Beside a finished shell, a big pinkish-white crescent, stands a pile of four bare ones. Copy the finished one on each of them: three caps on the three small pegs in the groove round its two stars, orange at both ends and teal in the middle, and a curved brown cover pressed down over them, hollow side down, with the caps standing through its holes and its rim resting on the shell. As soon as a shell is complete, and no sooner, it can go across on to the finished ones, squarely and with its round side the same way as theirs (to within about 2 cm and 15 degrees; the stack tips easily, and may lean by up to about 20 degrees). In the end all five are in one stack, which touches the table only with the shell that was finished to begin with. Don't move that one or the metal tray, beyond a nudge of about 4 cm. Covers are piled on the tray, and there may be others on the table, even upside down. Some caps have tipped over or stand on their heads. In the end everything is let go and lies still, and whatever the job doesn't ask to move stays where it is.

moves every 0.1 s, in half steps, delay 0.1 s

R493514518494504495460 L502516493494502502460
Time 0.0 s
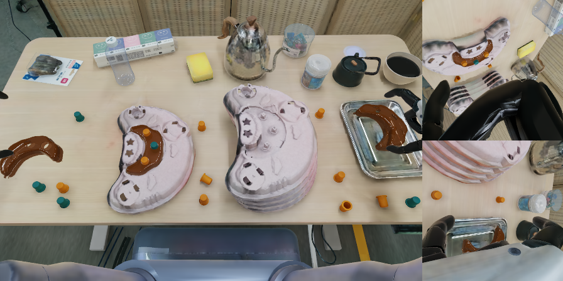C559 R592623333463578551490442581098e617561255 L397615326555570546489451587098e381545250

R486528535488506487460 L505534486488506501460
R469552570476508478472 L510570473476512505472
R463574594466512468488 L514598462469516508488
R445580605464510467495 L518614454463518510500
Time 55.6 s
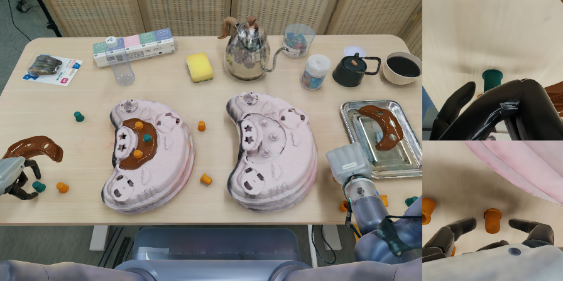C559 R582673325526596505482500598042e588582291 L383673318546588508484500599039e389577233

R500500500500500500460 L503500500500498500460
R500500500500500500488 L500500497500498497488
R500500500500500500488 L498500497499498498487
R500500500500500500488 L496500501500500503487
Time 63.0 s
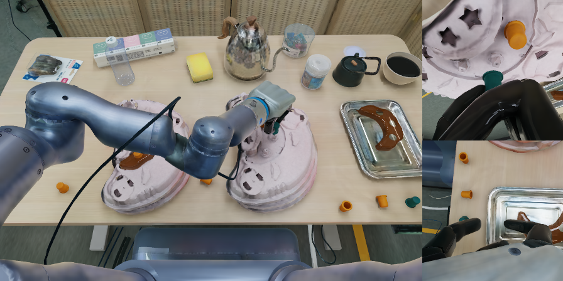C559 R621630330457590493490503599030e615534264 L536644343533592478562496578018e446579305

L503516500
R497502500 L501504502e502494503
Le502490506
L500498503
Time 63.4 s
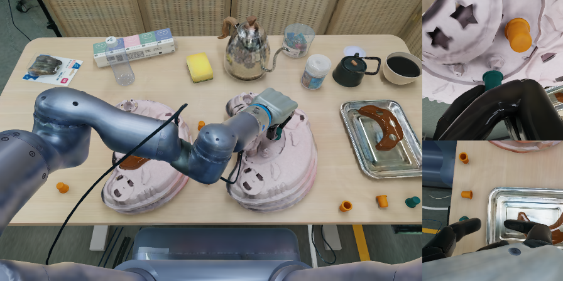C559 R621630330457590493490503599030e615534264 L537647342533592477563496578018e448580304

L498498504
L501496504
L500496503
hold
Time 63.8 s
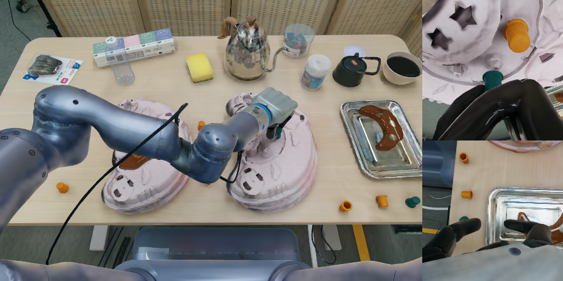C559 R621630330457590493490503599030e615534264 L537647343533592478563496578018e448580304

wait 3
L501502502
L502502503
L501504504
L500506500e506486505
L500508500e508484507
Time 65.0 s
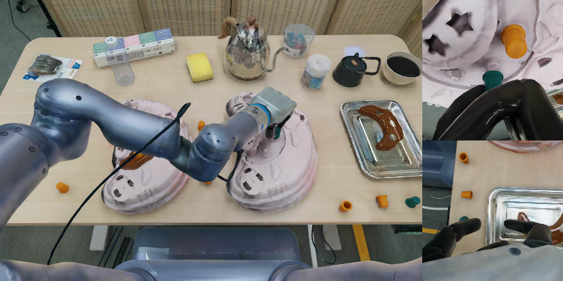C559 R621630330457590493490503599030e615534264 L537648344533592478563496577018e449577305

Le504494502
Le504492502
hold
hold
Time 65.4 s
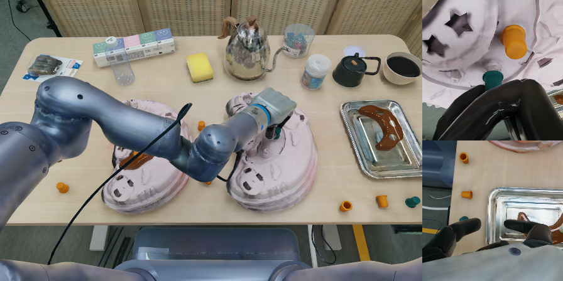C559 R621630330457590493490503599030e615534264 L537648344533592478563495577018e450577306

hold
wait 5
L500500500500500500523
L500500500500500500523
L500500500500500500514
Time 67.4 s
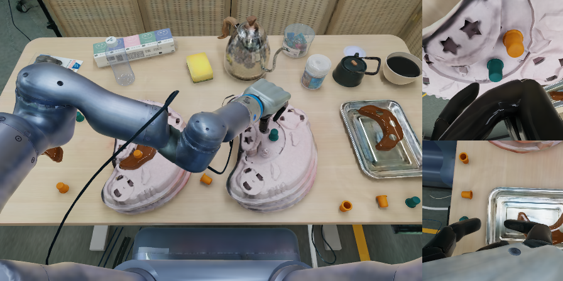C559 R621630330457590493490503599030e615534264 L529644347535591478559496580031e443573307

L380548556495476496500e429512485
L381554555495478496500
L377554558497478500500
L400552546496480498500
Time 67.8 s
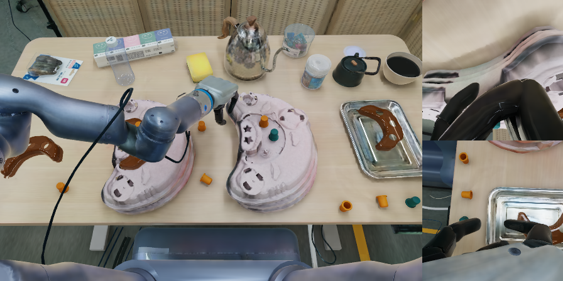C559 R621630330457590493490503599030e615534264 L504653359541589481544499590031e429575304

L418554538496484498500
L459544518499492498500
L485534503
L503516498
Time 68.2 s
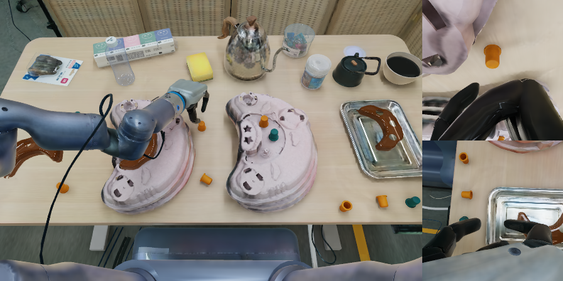C559 R621630330457590493490503599030e615534264 L490663366544588484534500594031e423580300

L499506498
hold
hold
hold
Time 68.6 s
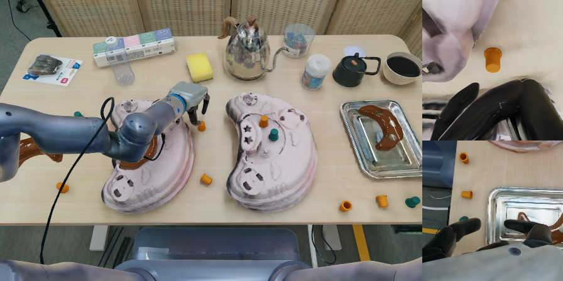C559 R621630330457590493490503599030e615534264 L490664366544588484534500594031e423582299

hold
hold
hold
L503510500500500500510
L501522502500500500510
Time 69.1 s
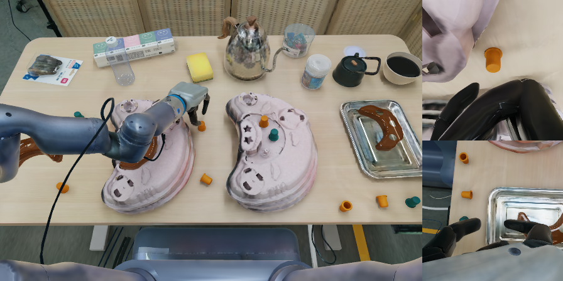C559 R621630330457590493490503599030e615534264 L490664366544588484534500594032e424582299

L500536500500500500506
L499542498
L500534497
L500520500
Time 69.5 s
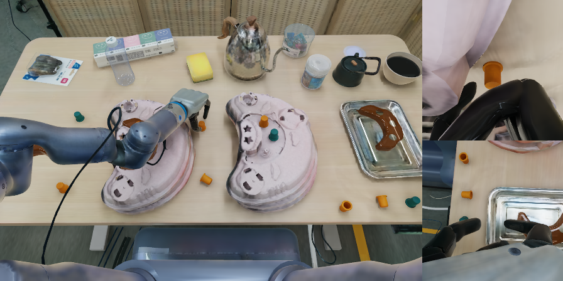C559 R621630330457590493490503599030e615534264 L490671366544588484534500594037e426587296

L498508501
hold
hold
hold
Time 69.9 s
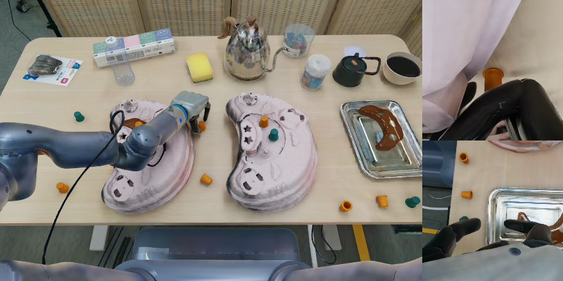C559 R621630330457590493490503599030e615534264 L490673366544588484534500594037e427589295

hold
L498500501500500500461
L498500501500500500461
L498500501500500500489
L500500500500500500488
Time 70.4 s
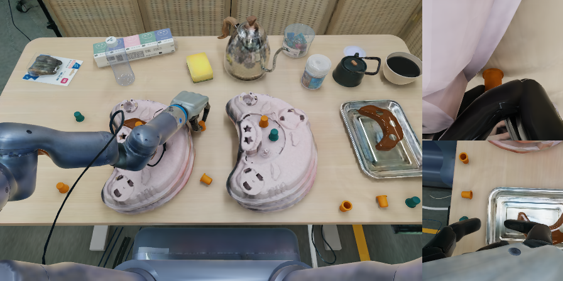C559 R621630330457590493490503599030e615534264 L490673366544588484535500594016e427588296

L500500500500500500488
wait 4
L500478500
L500456500
L510416493500502500490
L524388482501504502490
L554400458501510502490
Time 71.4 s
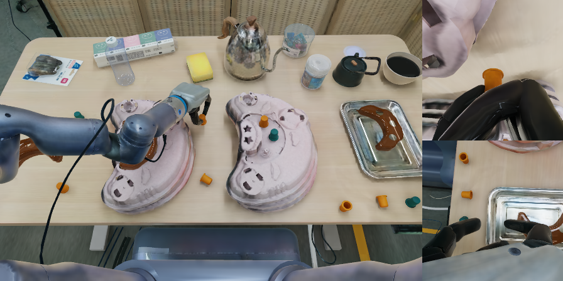C559 R621630330457590493490503599030e615534264 L492660364543589483536500593016e424581300

L574424438502516503490
L595452420502522503490e549468529
L601468418504522505490e566484526
L603478414504522505490
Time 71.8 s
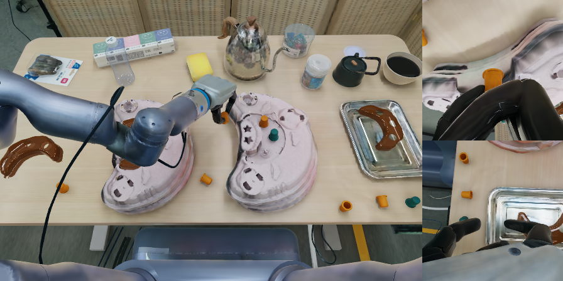C559 R621630330457590493490503599030e615534264 L508646352539590481548498588016e429571306

L605478410502522503490
L589492425502520503490
L579506435504516502490
L543520464502508503490
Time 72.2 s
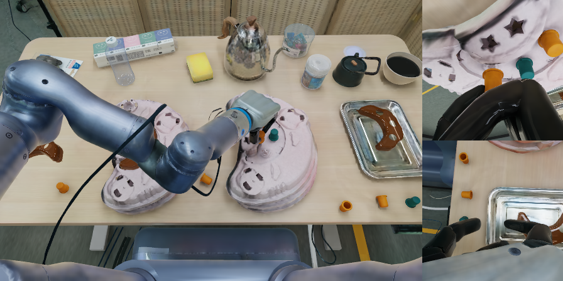C559 R621630330457590493490503599030e615534264 L528643336534591477560497580016e442572308

L520526483
L503518500
L504506495e507494502
Le505490504
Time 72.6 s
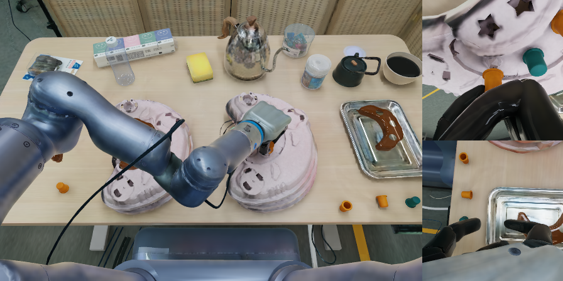C559 R621630330457590493490503599030e615534264 L532647332533592477562497578016e448575307

hold
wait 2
L498502501
L496506501
L497508502
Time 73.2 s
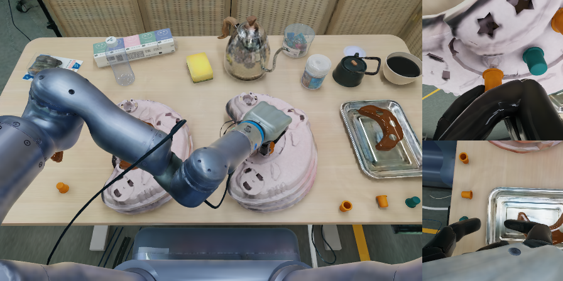C559 R621630330457590493490503599030e615534264 L532647332532592477562497578016e448574307

L497508502
L497506502
L498506501
L500506500
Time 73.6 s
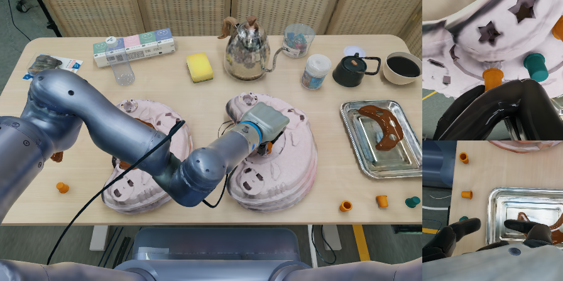C559 R621630330457590493490503599030e615534264 L531648333532592477562497578016e448574307

L502506499e507492502
L502504499e507490502
hold
hold
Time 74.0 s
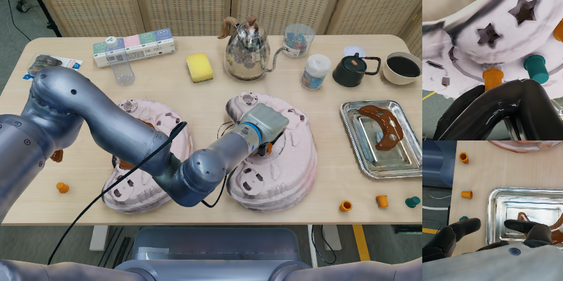C559 R621630330457590493490503599031e615534264 L531649333532592477562497578016e449574307

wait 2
L500502500500500500524
L500500500500500500524
L502500499499500498515
L502500499499500498505
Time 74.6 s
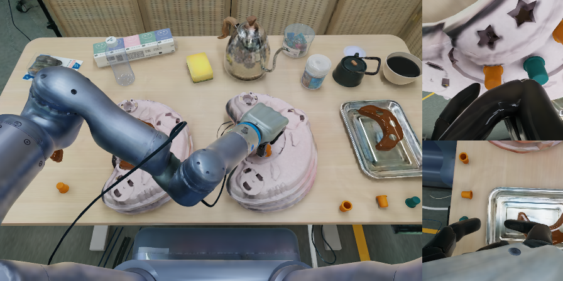C559 R621630330457590493490503599031e615534264 L531649333532592477562497578029e449574307

hold
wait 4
L491480502501498502500
L480462503
L427464509504488505500
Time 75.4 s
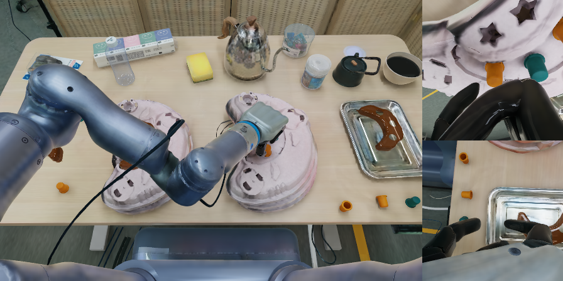C559 R621630330457590493490503599031e615534264 L530646333533592477562497578030e447573308

L379476512504478509500
L356492517507472512500
L356498517507472512500
L356506514505474514500
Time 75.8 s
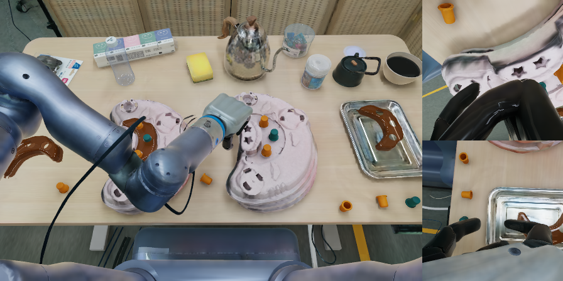C559 R621630330457590493490503599031e615534264 L507642335530594485550498587030e436569308

L356510514505474514500
L357514511505472514500
L357514511505472514500
L358514513503474515500e443484480
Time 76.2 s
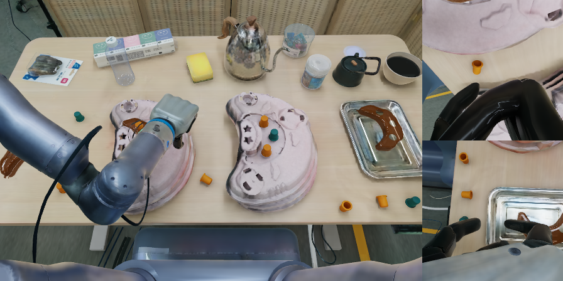C559 R621630330457590493490503599031e615534264 L477644338523597494532499595030e422569304

L358512513502474513500e443478477
L357512511502474513500
L355514509501474514500
L357514511501476514500
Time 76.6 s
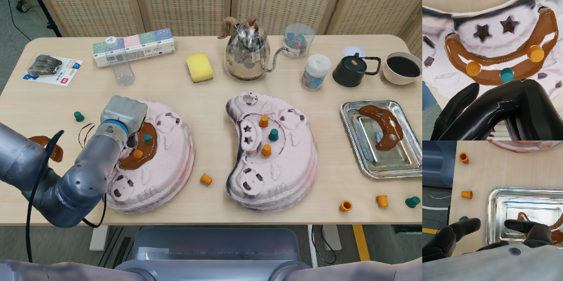C559 R621630330457590493490503599031e615534264 L448647340514599499514499599030e410565299

L359514511501476514500
L358514510499474516500
L358514510498474514500
L354518508495474514500
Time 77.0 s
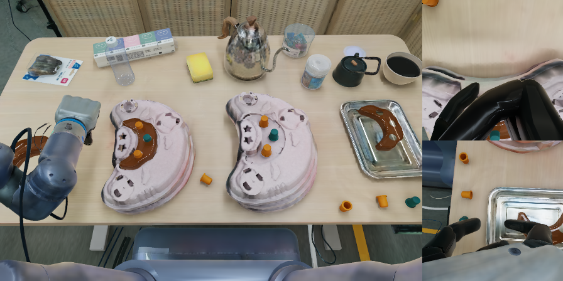C559 R621630330457590493490503599031e615534264 L419649343504600501496499600030e402561294

L356518507495474514500
L359520507495472514500
L360524506494472512500
L379526504494478509500
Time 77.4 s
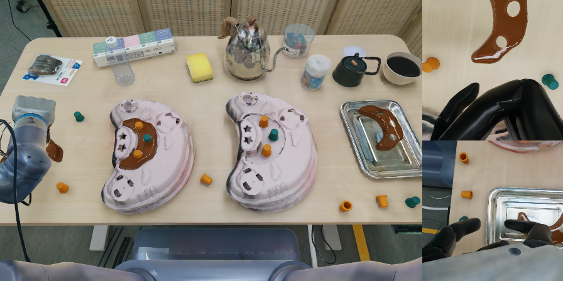C559 R621630330457590493490503599031e615534264 L389653346494600499477500597030e397558290

L398526503496480508500
L442530498496488505500
L476532495496494501500
L495522496
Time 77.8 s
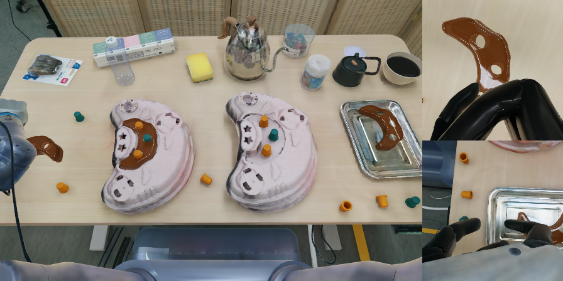C559 R621630330457590493490503599031e615534264 L371657347489599496466500594030e397560289

L498508497
L499504496
L500504497
L500504497
L500504497
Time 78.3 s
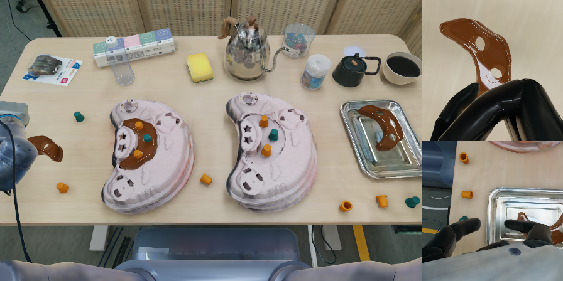C559 R621630330457590493490503599031e615534264 L371659347490599495465501594030e397562289

hold
hold
hold
L500512500500500500530
L500524500500500500530
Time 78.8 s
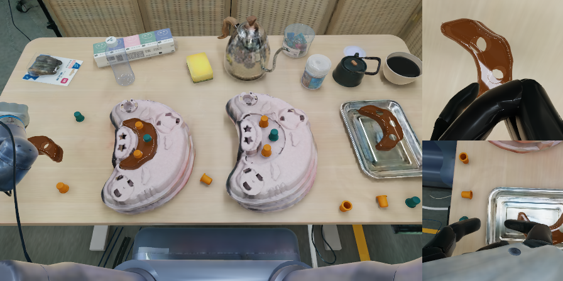C559 R621630330457590493490503599031e615534264 L370660347489599495465501594037e398563289

L503538498502502499516
L502546499500502500505
L502538499
L504524502
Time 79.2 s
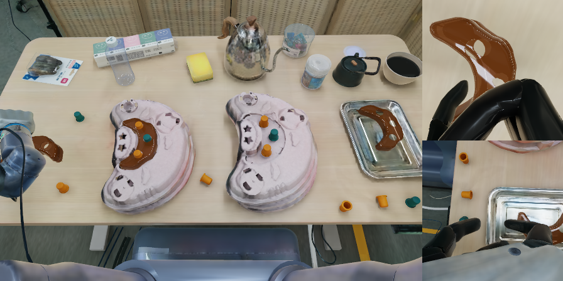C559 R621630330457590493490503599031e615534264 L370667346490599495465501594057e399569288

L501510502
hold
hold
hold
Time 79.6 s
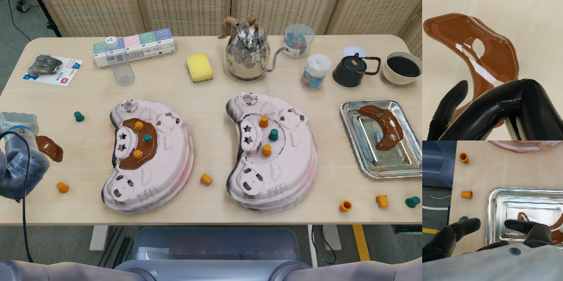C559 R621630330457590493490503599031e615534264 L371669346490599494465502594057e400571288

L498498501503500500460
L498498501503500500460
L500500500500500500460
L501500502500500500460
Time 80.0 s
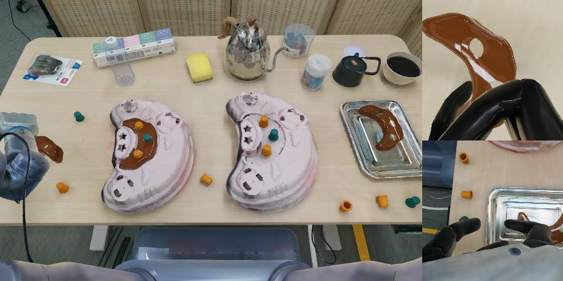C559 R621630330457590493490503599031e615534264 L371669346490599495465501594047e400571288

L501498502500500500460
L500498500
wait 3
L503478500
L506458501
L545438504503516500490
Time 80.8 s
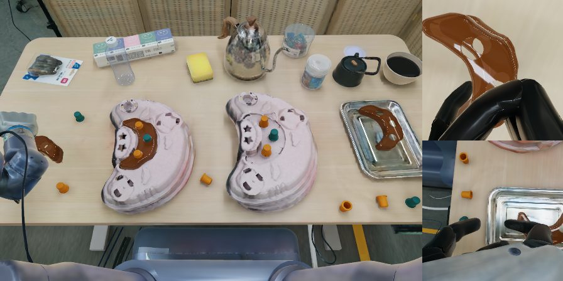C559 R621630330457590493490503599031e615534264 L371667346490599495466502594047e399569288

L587432500503532500490
L618444502503542500490
L624454503504544502490
L631468503503546500490
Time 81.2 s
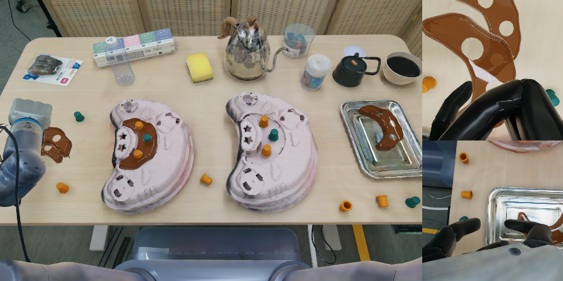C559 R621630330457590493490503599031e615534264 L390655346489599498487500599047e398560290

L631474503503546500490
L633478502503546500490
L639480500504546499490
L639480500503546498490
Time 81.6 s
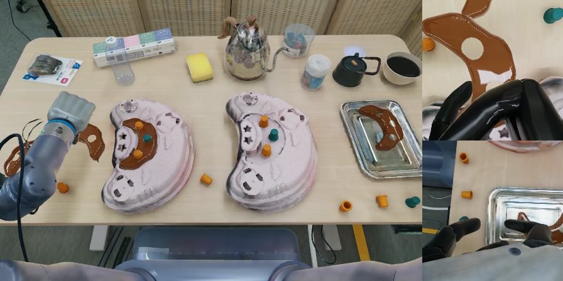C559 R621630330457590493490503599031e615534264 L417650346489599504520499598047e401559293

L638480498502546499490
L638480498502546499490
L641482496502548496490
L639482497502548496490
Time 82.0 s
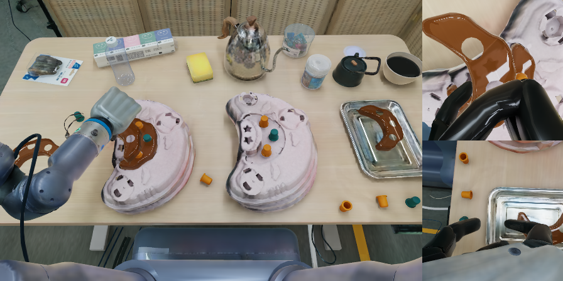C559 R621630330457590493490503599031e615534264 L445645346491599509550497586047e408558299

L641482496502546499490
L641480496502546499490
L642480495500548497490
L636480497500548497490
